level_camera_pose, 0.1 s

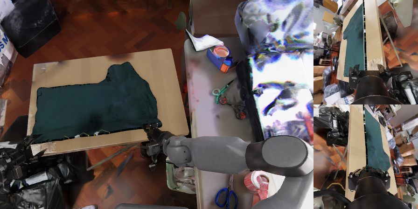R -60 1009 374, -48 67 57, -9 -68 73, 10. L -502 1016 299, 27 69 67, 9 67 -74, 72. Camera 1074, 0 90 43, 100 0 0
R485752343452567557491432573010 L374754325527569567509567426072

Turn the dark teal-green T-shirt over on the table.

R485752343452567557491432573000 L374752328528568568509568428072
